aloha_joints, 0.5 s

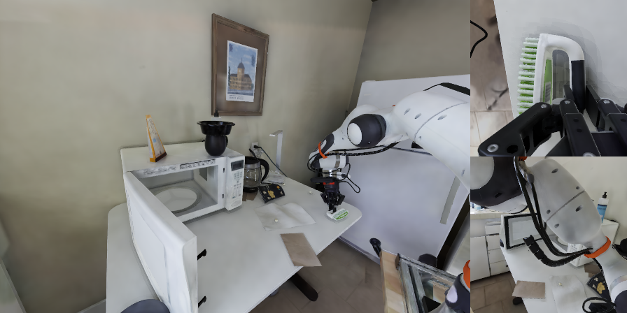R joints -44 63 -19 -74 16 108 52, 312 -520 23, -27 35 -90, 82 -40 -40, 18. Camera 257 463 553, 58 -76 -29, -79 -61 4
[-0.775, 1.096, -0.332, -1.289, 0.276, 1.893, 0.909, 0.20]

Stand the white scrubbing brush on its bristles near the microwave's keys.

[-0.783, 0.862, -0.313, -1.483, 0.315, 1.899, 0.732, 0.00]
